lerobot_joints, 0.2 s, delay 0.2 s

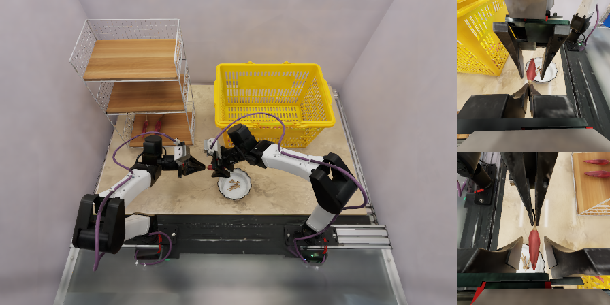R joints 47 97 64 -10 -39 -30, 228 70 119, -7 84 -54, 100 7 -2, 52. L joints -8 70 27 7 71 33, 229 113 133, 12 -97 -19, -99 -13 3, 5. Camera -162 17 957, 48 -1 -88, 0 -100 1
{"right_j1.pos": 46.7, "right_j2.pos": 97.2, "right_j3.pos": 63.6, "right_j4.pos": -9.9, "right_j5.pos": -38.6, "right_j6.pos": -30.1, "right_grip.pos": 61, "left_j1.pos": -8.3, "left_j2.pos": 69.6, "left_j3.pos": 27.3, "left_j4.pos": 7.1, "left_j5.pos": 71.1, "left_j6.pos": 33.0, "left_grip.pos": 5}

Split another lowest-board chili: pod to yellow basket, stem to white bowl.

{"right_j1.pos": 46.7, "right_j2.pos": 97.1, "right_j3.pos": 63.2, "right_j4.pos": -8.1, "right_j5.pos": -38.3, "right_j6.pos": -29.7, "right_grip.pos": 62, "left_j1.pos": -8.3, "left_j2.pos": 69.6, "left_j3.pos": 27.3, "left_j4.pos": 7.1, "left_j5.pos": 71.1, "left_j6.pos": 33.0, "left_grip.pos": 4}
